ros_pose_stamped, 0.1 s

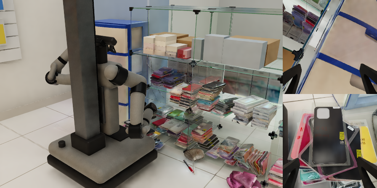R 316 -17 207, 16 70 -69, 98 -19 3, 89. L 283 244 637, 77 -1 -64, -31 86 -40, 90. Camera -1043 -1102 1031, 73 59 -34, 63 -78 0
right_pose: {position: {x: 0.3162, y: -0.0174, z: 0.2065}, orientation: {x: -0.705, y: -0.590, z: -0.313, w: 0.237}}
right_gripper: {position: 0.0889}
left_pose: {position: {x: 0.2834, y: 0.2438, z: 0.6373}, orientation: {x: -0.233, y: 0.874, z: -0.117, w: 0.409}}
left_gripper: {position: 0.0896}

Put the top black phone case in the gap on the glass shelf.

right_pose: {position: {x: 0.3196, y: -0.0121, z: 0.2005}, orientation: {x: -0.709, y: -0.587, z: -0.308, w: 0.239}}
left_gripper: {position: 0.0894}
